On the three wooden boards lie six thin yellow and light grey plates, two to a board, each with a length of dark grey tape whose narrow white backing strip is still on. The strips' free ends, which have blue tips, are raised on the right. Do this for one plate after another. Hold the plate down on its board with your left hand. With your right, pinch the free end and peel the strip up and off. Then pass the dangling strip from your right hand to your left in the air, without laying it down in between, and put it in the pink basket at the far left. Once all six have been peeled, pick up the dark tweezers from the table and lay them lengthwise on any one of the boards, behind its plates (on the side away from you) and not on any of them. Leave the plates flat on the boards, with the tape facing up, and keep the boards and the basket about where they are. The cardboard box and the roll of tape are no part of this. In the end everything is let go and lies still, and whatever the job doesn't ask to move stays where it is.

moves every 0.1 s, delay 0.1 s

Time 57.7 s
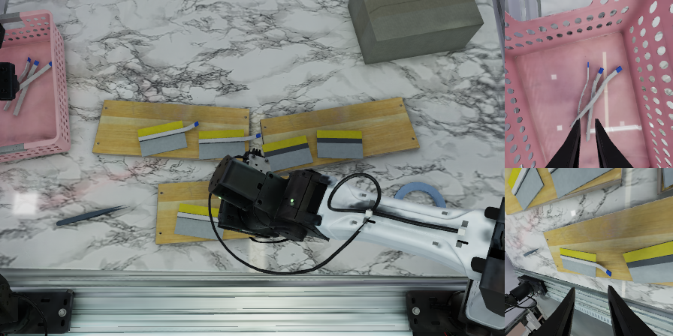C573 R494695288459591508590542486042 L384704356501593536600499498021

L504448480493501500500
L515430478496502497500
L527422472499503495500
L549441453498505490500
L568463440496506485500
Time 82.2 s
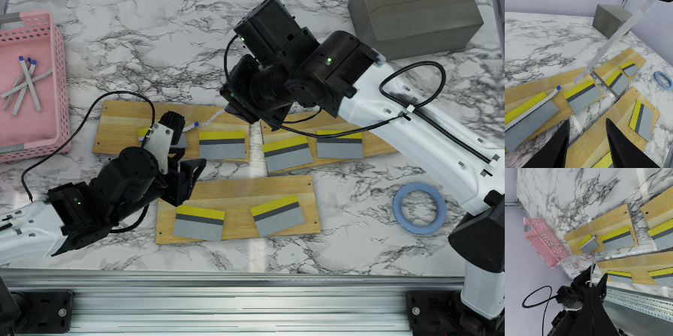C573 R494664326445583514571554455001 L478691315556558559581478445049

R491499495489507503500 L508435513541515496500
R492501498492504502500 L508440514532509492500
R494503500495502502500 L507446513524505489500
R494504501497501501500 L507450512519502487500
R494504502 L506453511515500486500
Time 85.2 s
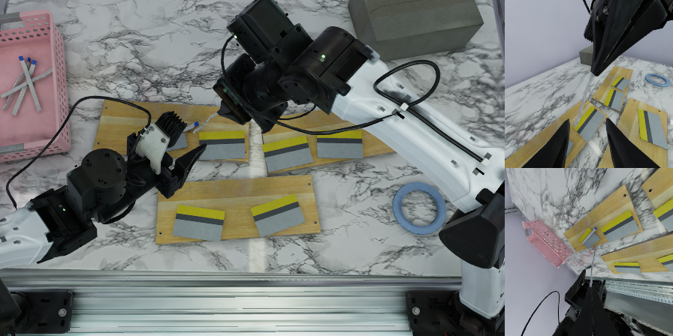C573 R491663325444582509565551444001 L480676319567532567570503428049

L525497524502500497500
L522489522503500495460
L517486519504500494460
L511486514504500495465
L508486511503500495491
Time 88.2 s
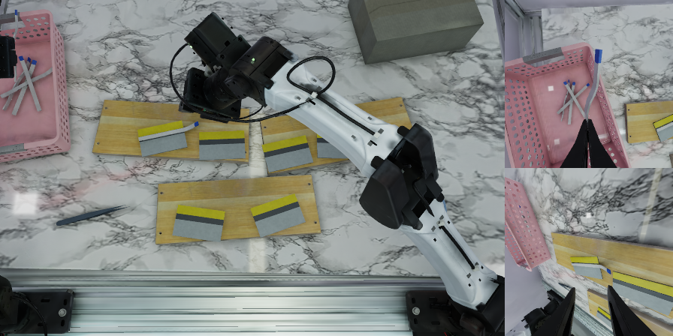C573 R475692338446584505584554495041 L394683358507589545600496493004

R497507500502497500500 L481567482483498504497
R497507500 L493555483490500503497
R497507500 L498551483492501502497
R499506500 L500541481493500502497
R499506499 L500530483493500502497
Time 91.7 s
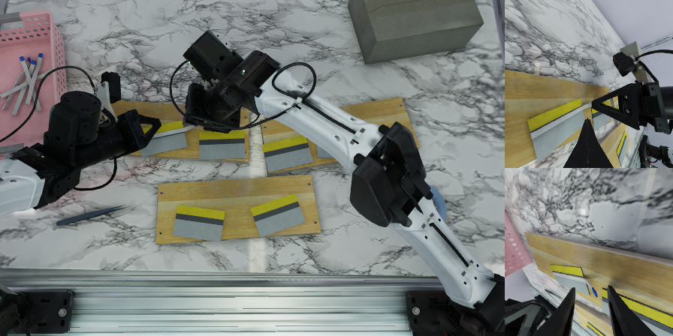C573 R475705337450587501587550496041 L460696333560559554572430497000

L493521485494499504500
L493519487494499504500
L496513491496499503500
L498507495497500502500
L498505497
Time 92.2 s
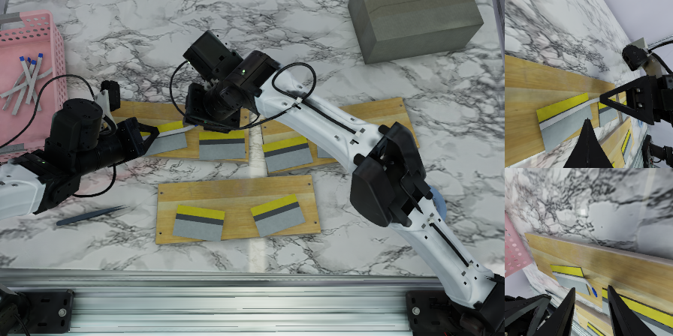C573 R475705337450587501587550496041 L459700331558562553573432500000

L498504497
L499503498
hold
hold
hold
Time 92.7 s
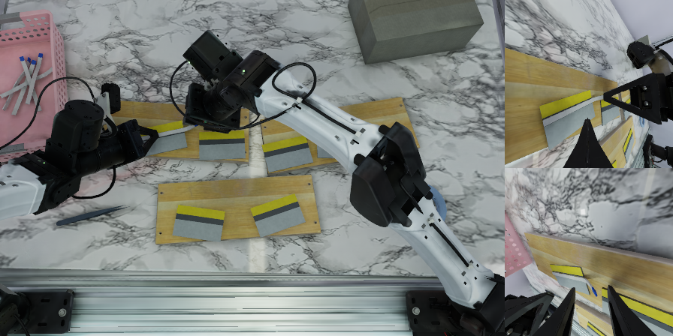C573 R475705337450587501587550496041 L458701330557564551574433502000

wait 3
R499500499 L500502500
R497500498 L500504499499500500500
R496500497 L499512498497500501500
R495500496 L498519496495500502500
R497502497 L497524495494500503500
R499503498 L498526494494500504500
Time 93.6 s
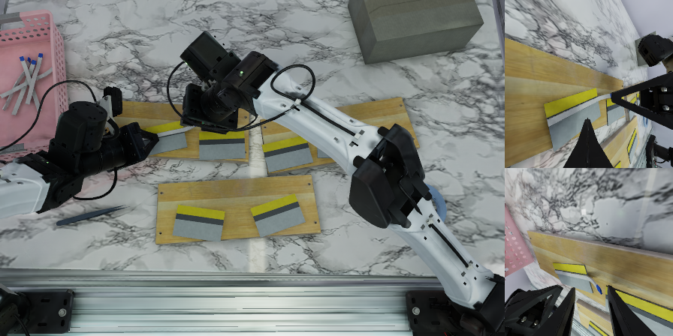C573 R474704336450587501586550496041 L458705329555568549576435504000

R500503500 L498519496495500503500
R501503501 L499513497497500502500
R501503501499500499460 L498511497497500502500
R501503501499500499460 L498511496497500502500
R501503501499500500476 L497511496496500502500
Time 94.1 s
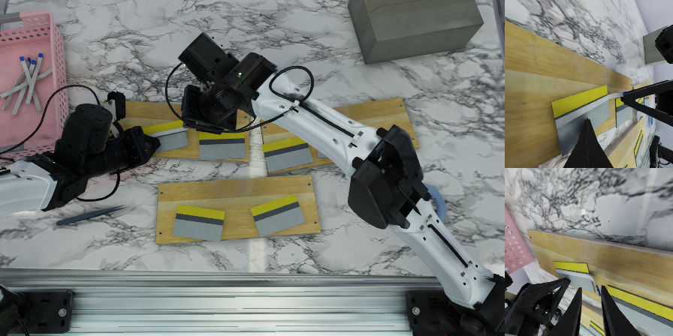C573 R473704336450587501587550496012 L458709329555569547576436506000

R502504500 L496511495496500502500
R502503500 L496511495496500502500
R501503499 L497511494496500502500
R500501499 L497510494496500503500
R498498499 L497510494496500503500
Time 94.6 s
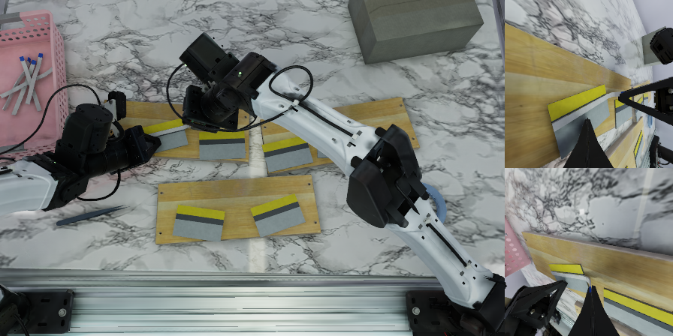C573 R474706336452588501587548495000 L458709329555569547576435505000

R494495498 L496510494496500503500
R489489498501500503500 L495510494496499503500
R484484496501502505500 L496505496497499502500
R478480495501503507500 L497501497498499501500
R475476494502504510500 L497501497
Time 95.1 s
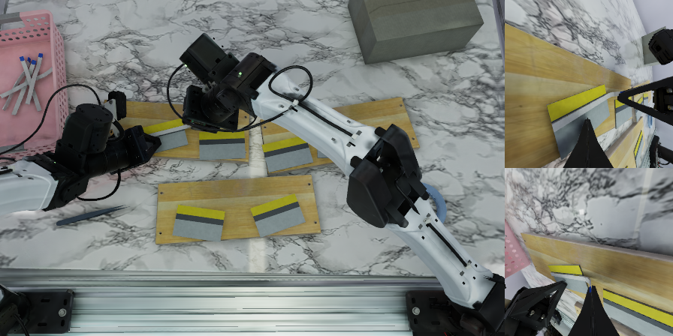C573 R474706336452588501587548493000 L458709329555569547576435505000

R472468494503505513500 L497502496
R468461493504505516500 L497502496
R464449492506504518500 L497502496
R461439492507504520500 L497502496
R458431491508503523500 L497502496
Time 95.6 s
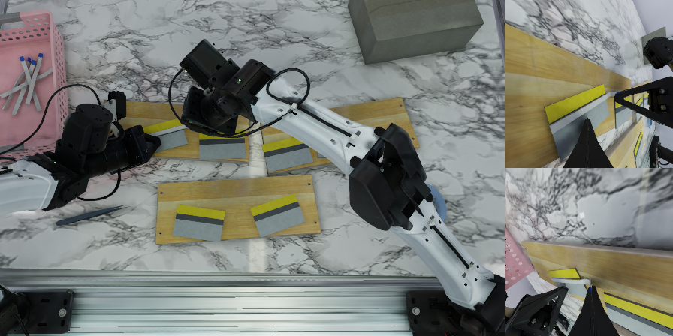C573 R473707336450587505585550483000 L458709329555569547576435505000

R457429489508502523500 L497502497
R465436490506503520500 L497501497
R479441499504504515500 L497501497
R490445503503504511500 L497501497
R499442505503503507500 L498496498500500501500
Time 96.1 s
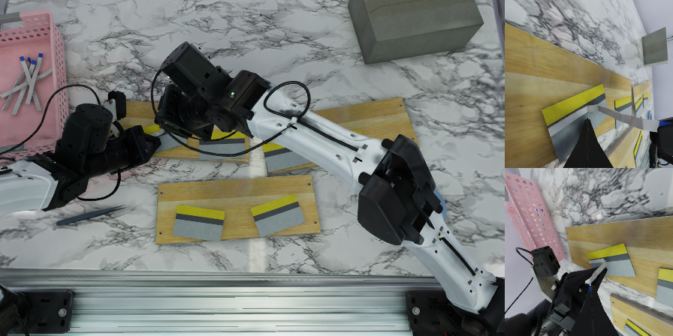C573 R462692331436576511574565484000 L458709329555569547576435506000

R504434507503502506500 L499491499501500500500
R508430507503502506500 L501477502506500497500
R512434507503501505500 L503463507510500495500
R515450506501502502500 L503451508513500493500
R515460505 L505439510517500491500
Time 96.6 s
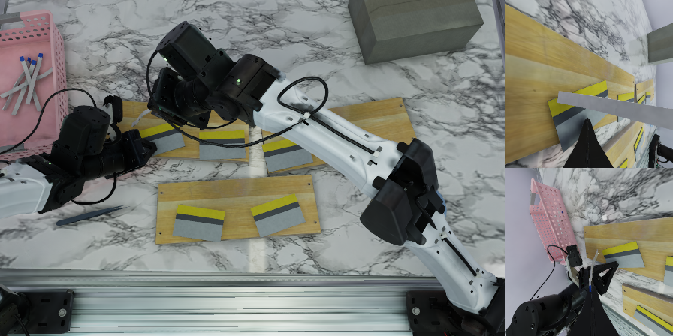C573 R461678332432573512571569484000 L456708326553572545578437508000

R516469502499503501500 L507433506521503493500
R519481499497504499500 L507434499524506497500
R528482495494507498500 L515440495531511503500
R536475493492510498500 L524445494537516508500
R542469492490513499500 L533452498544519513540
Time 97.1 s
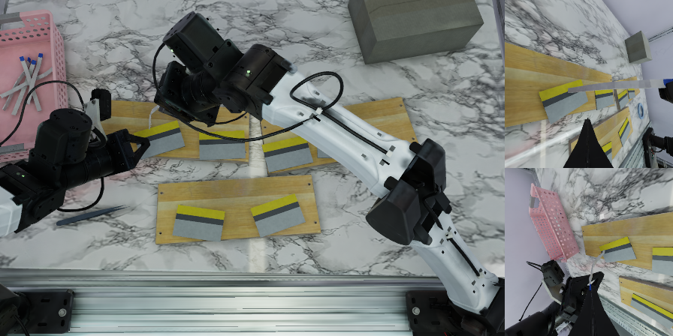C573 R466675331435575511573565479000 L457692322556564552578437493000

R544465493489515500500 L538454503549520515540
R545468492488516499500 L541451508554521514540
R546474490487517497500 L544445512557522512511
R543481490487515496500 L543444514555520510507
R540485489487514496500 L540444513552518508500
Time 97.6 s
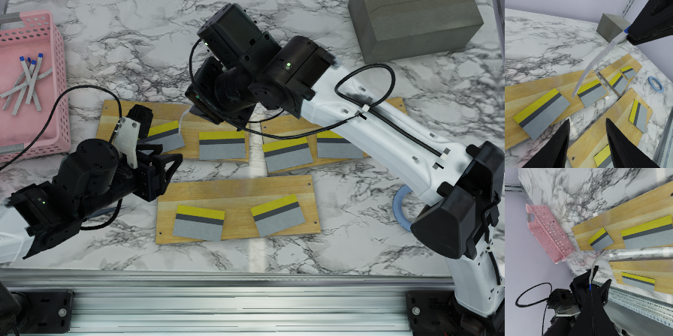C573 R480667327439579510570559459000 L469688316559555559580470448049

R532487492490511497500 L532446513543513503500
R526489495492509498500 L526447513535510498500
R517489497495506499500 L519451514527505494500
R512490498497504500500 L516454513521503491500
R510491499498503500500 L514457513517501489500
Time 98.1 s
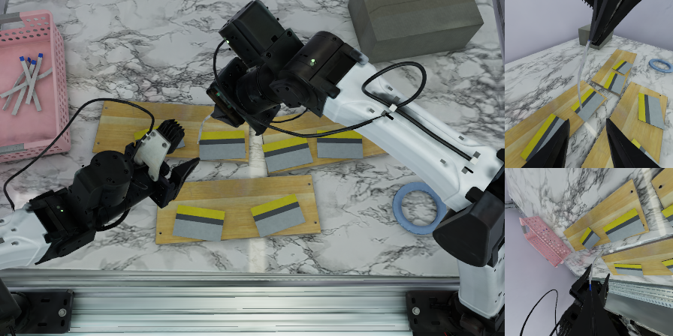C573 R488666324443582508567552446000 L476684315563546563571500429049

R509490499 L513459512514501488500
R509489500 L513460511513501488500
R508489500 L512460511513501488500
R508490500 L512462510512501488500
R505492500 L511465509510500489500
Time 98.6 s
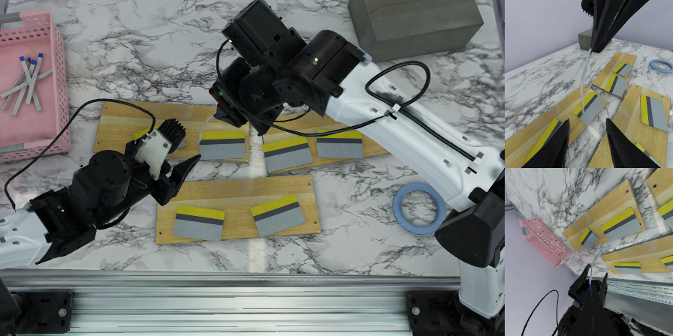C573 R490665324443582508566551444000 L477682316564542564570503428049

R502497500 L510469507508500490500
L509474506507500491500
R499504500 L507478506506500493500
R499503501 L504484504504500495500
R498503501 L502491502502500497500
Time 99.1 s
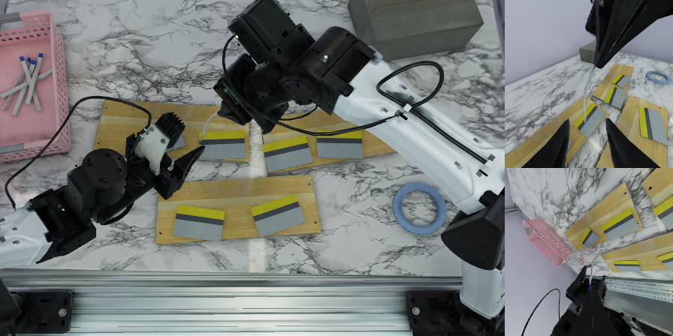C573 R491662324443582508565551444000 L479675318567532567570503428049

R498503501 L501497500
R498503501
R498503501 L500502499
R499503501 L499502500
R499503501 L499502500
R498502501 L499502499
R498502501 L499502499
R499503501 L499502499
R499502501 L499502499
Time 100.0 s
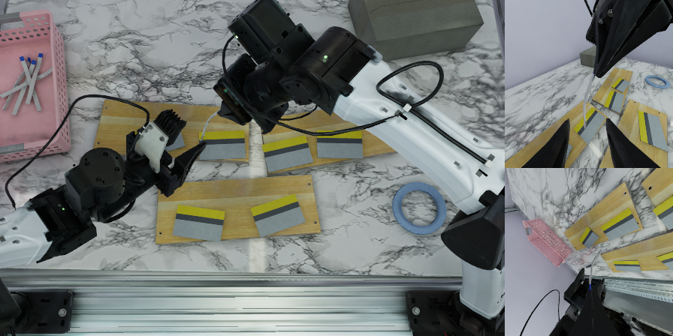C573 R491663324443582508565551444000 L480673319568530567570503429049

L500502499
L500502499
L499502500
L499502500
hold
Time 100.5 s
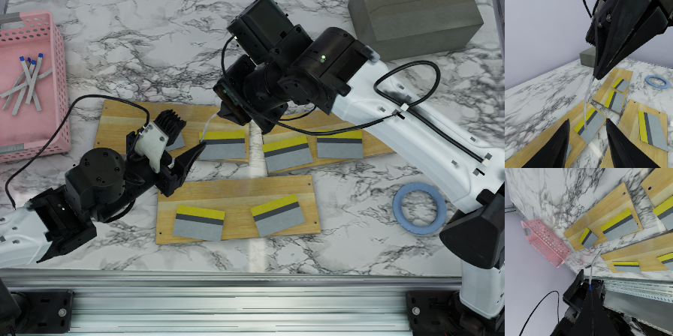C573 R491663324444582508565550443000 L480674319568530567570503429049

hold
R499498500
R499498500
hold
L502501501
L504502503
L510504509
L516506515
L521505519
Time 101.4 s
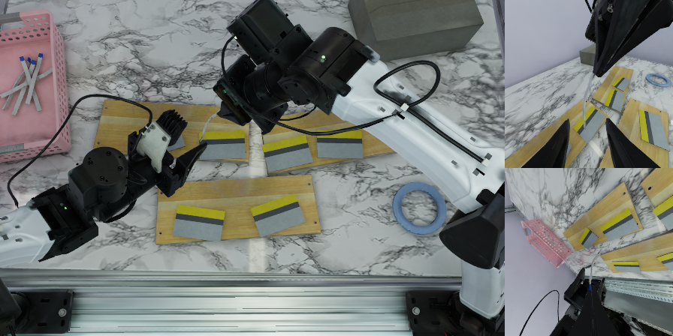C573 R491663324443582508565550443000 L481676319567532567570503428049

L521502520
L517497517502500497460
L512494515503500496460
L507492510503500496465
L504492508503500497491
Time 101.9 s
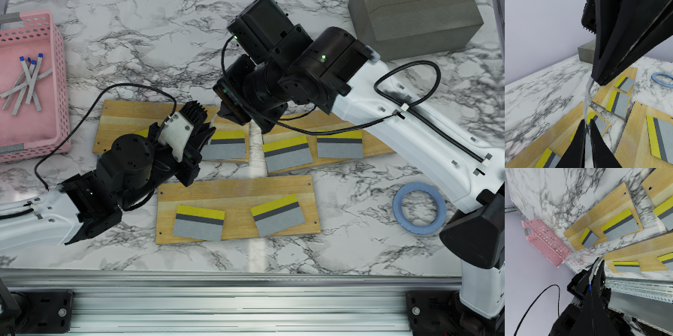C573 R491663324443582508565551443000 L487679324567534566570503428007

L502492506502500497500
L502493506502499497500
L502493506502499497500
L502493506502499497496
R501500500500500500518 L502493506502500497496
R502499500500500500518 L501493505502500498496
R507493501500500500515 L500491503
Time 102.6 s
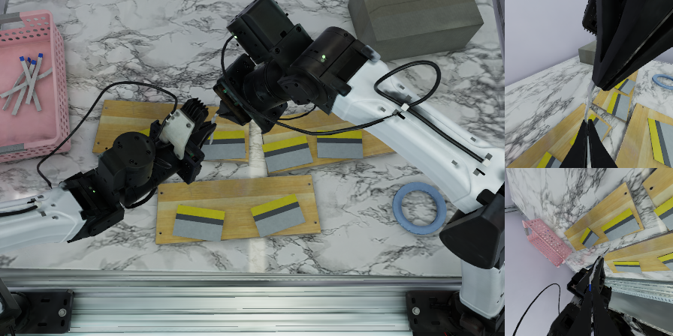C573 R491663324443582508565551444010 L487679326567532567570503429005

R512487501 L497494501500500500496
R519482502501500499500 L482493504495497502496
R526478502 L468488508491494504496
R536481501504498496500 L444489513485489507496
R544481499507497494500 L427493515480485508496
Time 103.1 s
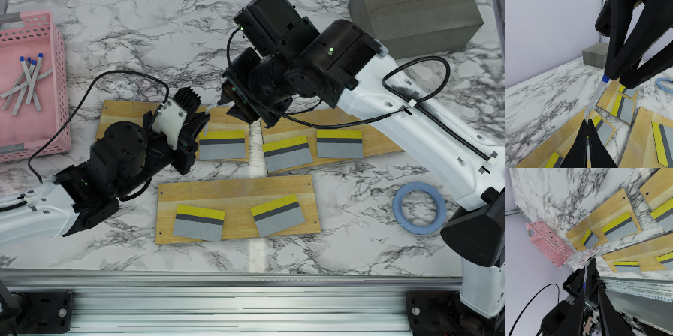C573 R493661326443582509564551443017 L483675329565533569573501431005

R559482498512496490524 L415506515474483511496
R573489498515495485524 L409520513468483514496
R584495500518495481516 L409528509465484515496
R589499503520494479500 L409530505463485514496
R590501505521494478500 L410529501463485513496
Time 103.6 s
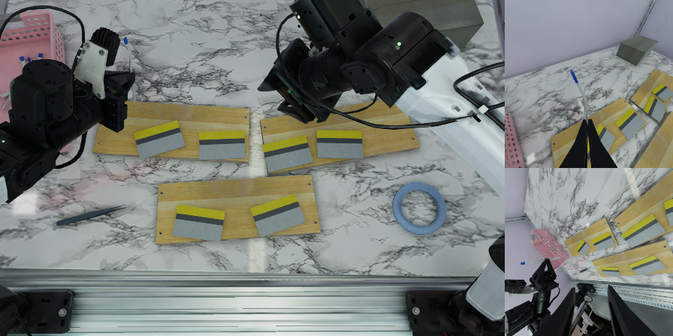C573 R513654327450585519570552452041 L450668344542552574588494454005

R589501505522493477500 L412527498463486513496
R586501505522493477500 L414534498462487513496
R584501506522493477500 L415542496460487512496
R570501507519493480500 L417554493460487511496
R559501507517494483500 L419560491461487510496
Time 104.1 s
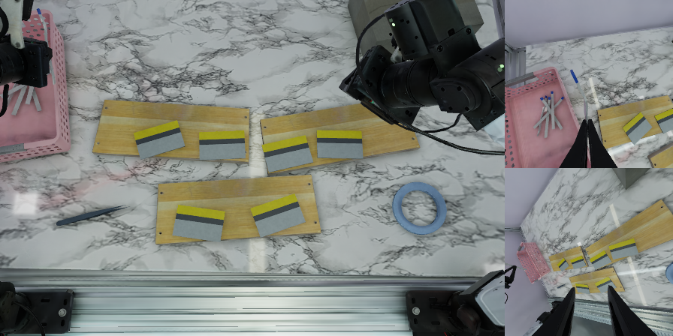C573 R544653328467587538583546467042 L414671355517577561598494481005

R538502506512495487500 L433568487466490509496
R524505504507496490500 L446572486470492508496
R513505503504497492500 L468571482478496506496
R509506502503498494500 L483566482484499504496
R509507501502499495500 L494554484490501503496
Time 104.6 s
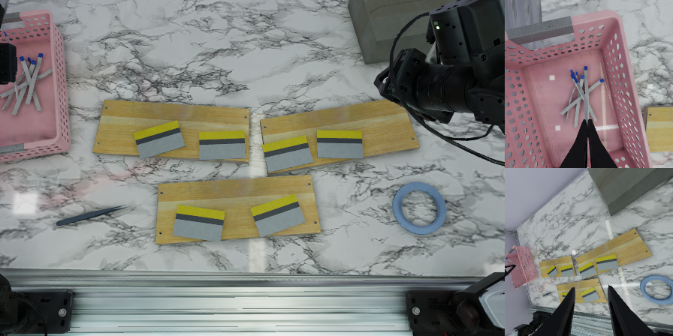C573 R555652330473584546588541476042 L390694358503593536600498498005

R509507500501500495500 L498549483493501502496
R509507499501500496500 L499539483493501502496
R508505499501500496500 L500529483493501501496
R506502499 L500520483493501501496
R503499500 L500517481493501501496
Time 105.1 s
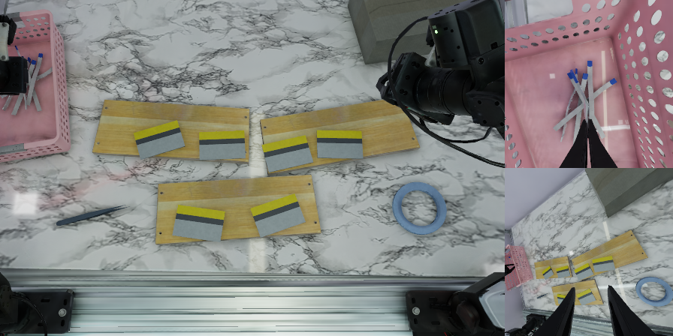C573 R556654330476585547590538477042 L389704359502594535600499498004

R501498500 L500517478492501501518
L500518477491501501518
L501518476490501501516
L501517476490501501500
L501516478491501501500
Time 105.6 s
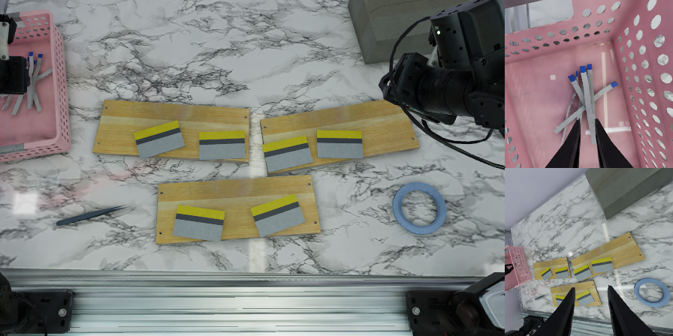C573 R557653330477585548590537478042 L389705359502593536600499497021

L501512482492501501500
L501506488495500500500
L500502494
L501501498
hold
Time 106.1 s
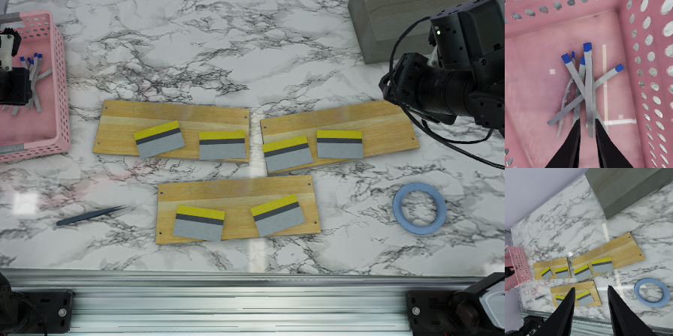C573 R557653330477585548590537478042 L389708354501596529600500497021

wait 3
L500493501
L500486501
L500465501
L500443503
L505423499504505501500
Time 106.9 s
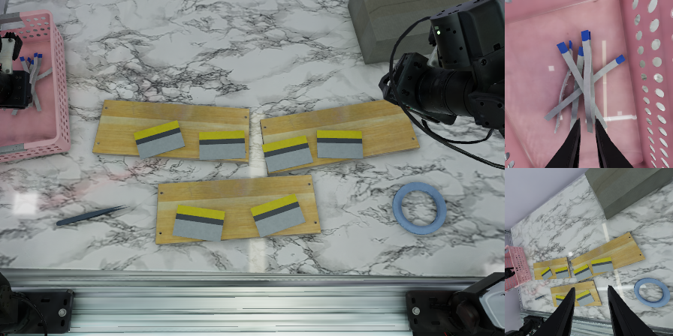C573 R557653330477585548590537478042 L389708352502597524600499497021

L511409493506511502500
L524420470505522504500
L535437454504531505500
L546461439502539507521
L551482430500544508521
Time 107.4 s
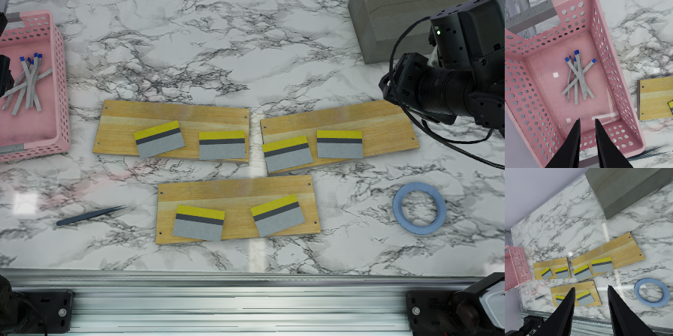C573 R557653330477585548590537478042 L394684346502596529598504480025

L550493428500547508513
L548494431501548508500
L547496433502548508500
L548498434503547507500
L545509437502544507500
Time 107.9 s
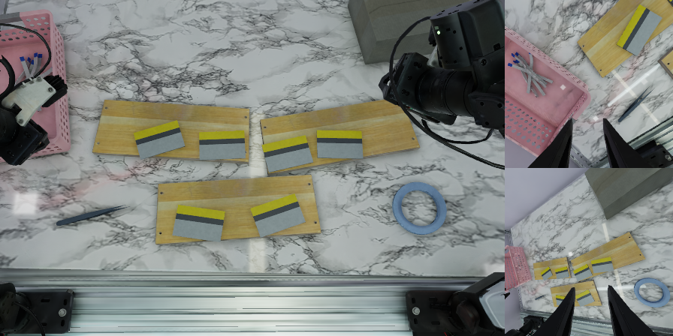C573 R557653330477585548590537478042 L413682318509597524570511430041

L540519441501540507500
L528530456501531506500
L520537470502522504500
L511536489504512501500
L508532503506506499500
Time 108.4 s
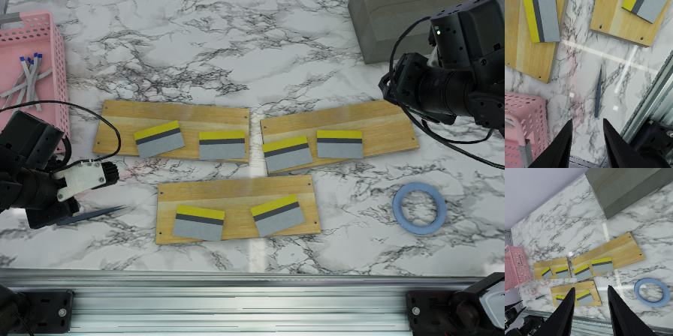C573 R557653330477585548590537478042 L426693295510598515531512406041

L508520511507503497500
L509514513507502497500
L508506512506502497500
L507502509505501497500
L506498507504501498500
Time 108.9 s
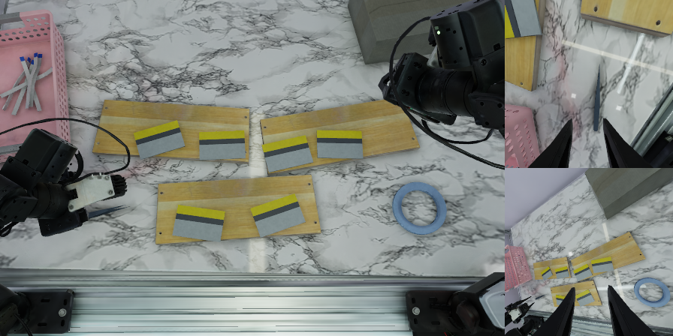C573 R557653330477585548590537478042 L426702295510598518529514405041

L506498505503501498500
L505498504503501498500
L504498504502501498500
L503498503
L502499502
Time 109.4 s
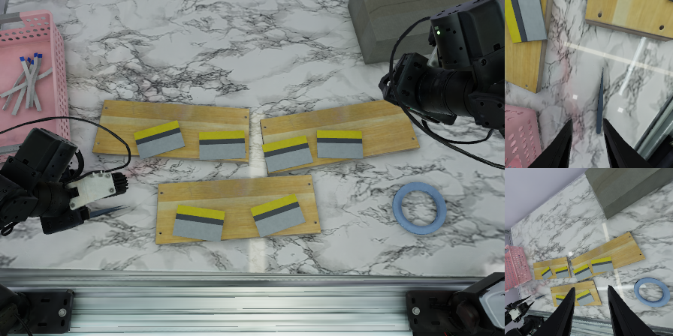C573 R557653330477585548590537478042 L427702297512597520529516406041

L502499501
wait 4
L500503498499500501500
L499506497497500502500
L497515493493500504500
L494524489488500507500
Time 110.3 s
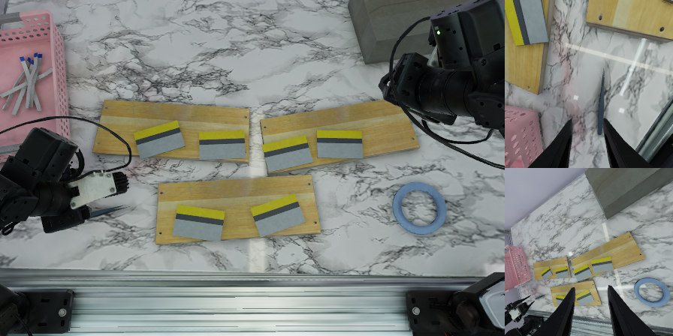C573 R557653330477585548590537478042 L427702297512597520528516405041

L492530487485500509500
L491531485484500509500
L493524488488500507500
L495516491492500505500
L497508495496500503500
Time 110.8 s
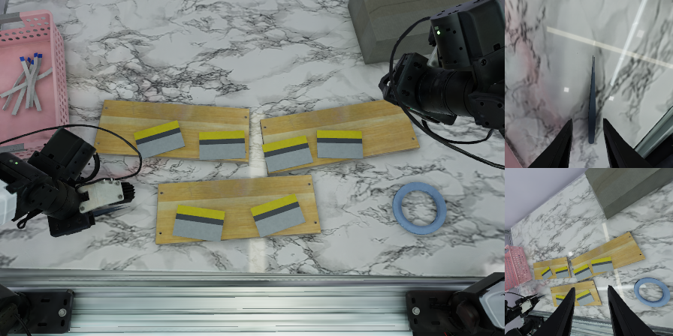C573 R557653330477585548590537478042 L425712293502600503527503404041

L498505496497500502500
L498503496497500502500
L498503496498500502500
L498502496
L498502496
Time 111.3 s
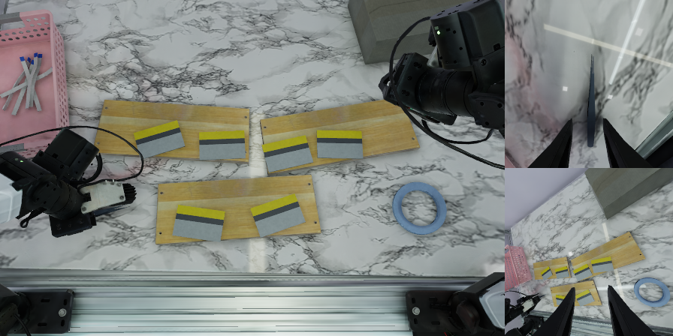C573 R557653330477585548590537478042 L425713293501600502527501404041

L497502497
L497501497
L498501497
L499500498
L499500498
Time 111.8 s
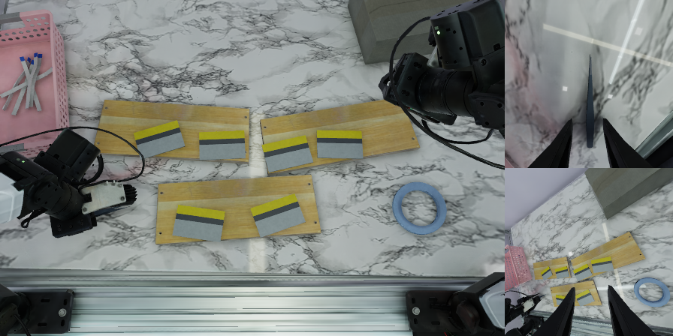C573 R557653330477585548590537478042 L425713292501600501526501404041

L499500498
L499500498
L498500498
L499500499
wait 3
L499501500499500500500
L499502499
L499502499499500500460
L500502499499500500460
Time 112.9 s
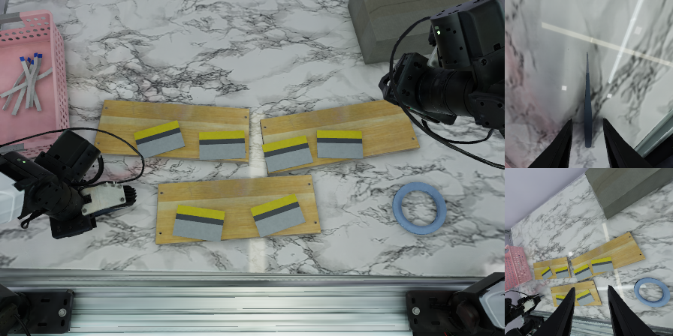C573 R557653330477585548590537478042 L424714292500600500527500404033

L500501500499500500475
L500501500499500500492
L501501500499500500492
L501501500499500500492
L501501500
hold
L501500500
L501498501501500500492
L504488506506500496492
L506477511511500493492
L511463516516500490492
L516453519520501488492
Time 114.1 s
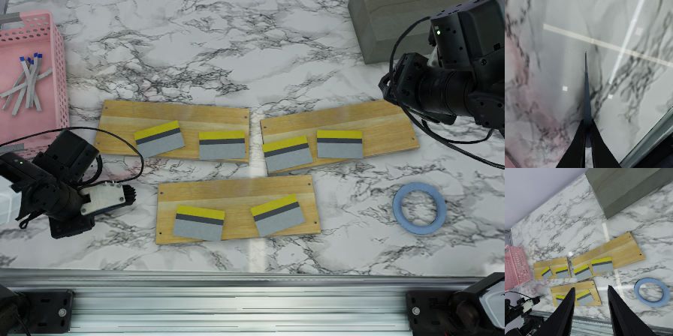C573 R557653330477585548590537478042 L425711293502600504527503404009

L527450517515502491492
L537450516509503494492
L554459517504504497492
L562471517501503499492
L565485514499503501492
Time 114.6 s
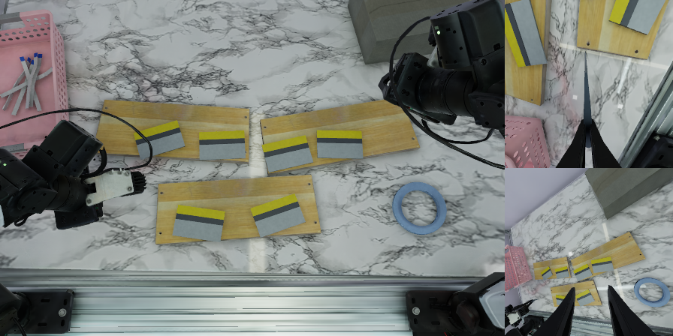C573 R557653330477585548590537478042 L437697297511598515521512403009

L567490513499503501492
L569489515500502499492
L571487517501503498492
L572487517500503498492
L572488515500504498492
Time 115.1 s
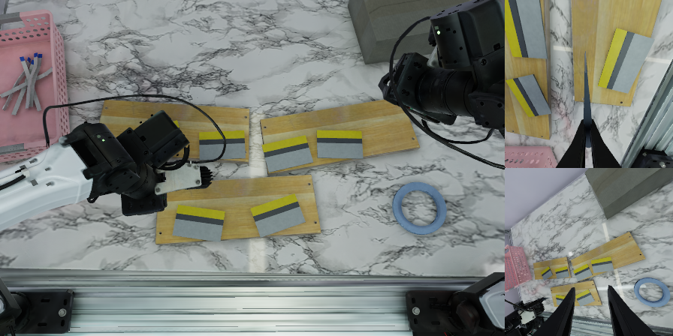C573 R557653330477585548590537478042 L463697300507599508513507401009

L570490513499504499492
L568492510498504499492
L558495508498504499492
L548498506498503499492
L530500502498502499492
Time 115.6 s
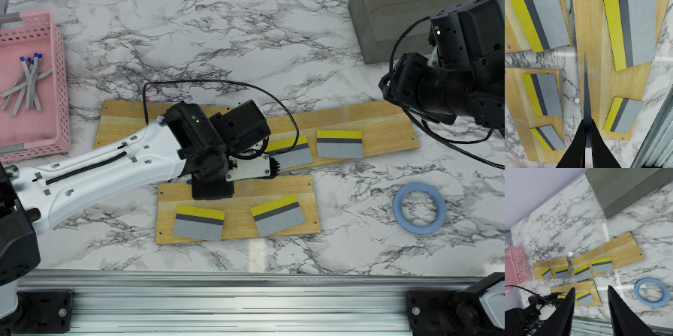C573 R557653330477585548590537478042 L490698306506600506506506400009

L519500501
L511498500
L509495501500500496492
L510493502501500495492
L510493503501500495492
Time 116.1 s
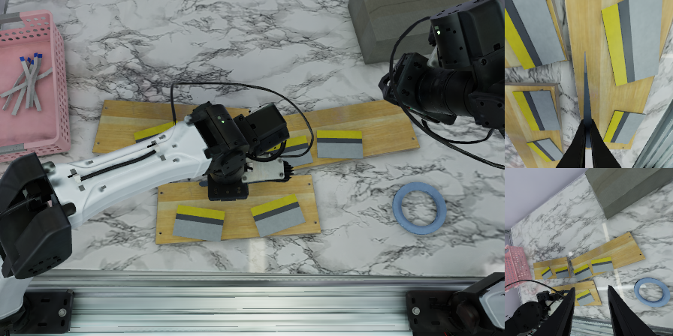C573 R557653330477585548590537478042 L494702305503600503504503400009

L510493503501500495492
L509493503501500496492
L509493502501500496492
L510493502501500496492
L509492503501500495492
L508493503501500496492
L506494502501500497492
L505495502
L504496502
L502498501
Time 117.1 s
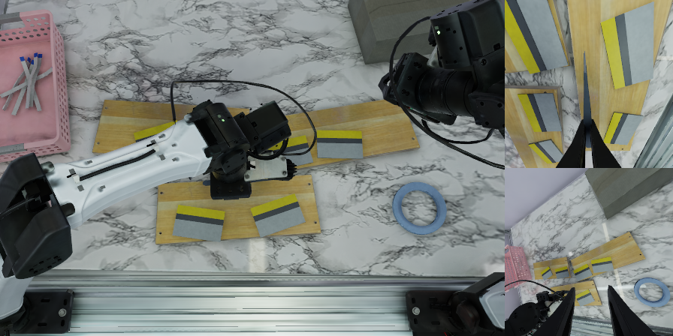C573 R557653330477585548590537478042 L495701306505600503505503400009

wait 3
L499502500
L499504499500500501492
L497512498499500503492
L495520497497500505492
L493527496496501507492
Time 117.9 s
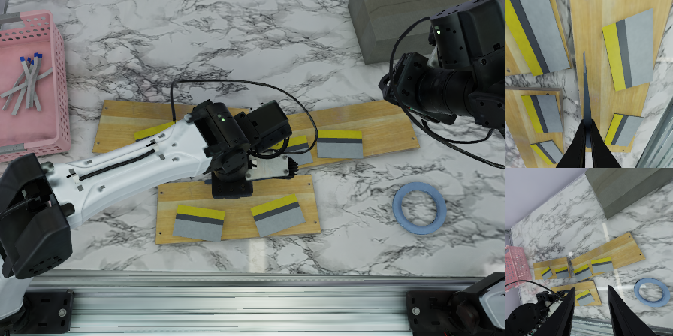C573 R557653330477585548590537478042 L496701306506600504505504400009

L492533496495501508492
L493528496496501507492
L494520497497501505492
L496511498498501503492
L496507498
